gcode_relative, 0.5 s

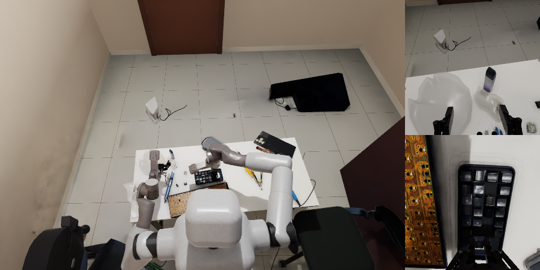R 408 -54 37, 0 0 -100, 99 12 0, 14. L 472 243 131, 82 -10 -57, -12 -99 -1, 70. Camera -116 24 1296, 54 -2 -84, -8 -100 -2

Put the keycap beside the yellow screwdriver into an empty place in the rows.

T1 G91 G1 X7.0 Y15.9 Z-5.9 A0.0 B-0.2 C-1.3 S7.9
